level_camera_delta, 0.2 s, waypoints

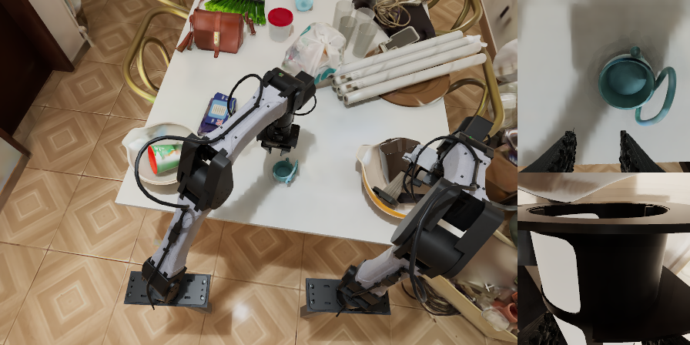R 507 742 364, 41 90 15, 58 -38 72, 50. L 58 729 446, -1 100 -1, 98 0 -21, 30. Camera 858, 1 89 46, 100 -1 0

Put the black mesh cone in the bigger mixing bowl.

R494531496496500504489 L500500500500500500499
